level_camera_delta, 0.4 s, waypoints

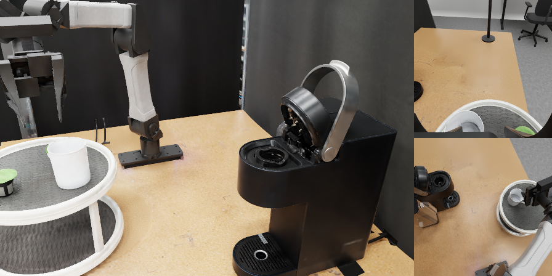R -309 290 644, 39 44 -81, -90 -2 -44, 60. Camera 603, 1 45 89, 100 -1 0

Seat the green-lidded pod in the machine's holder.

R443528487496491494501
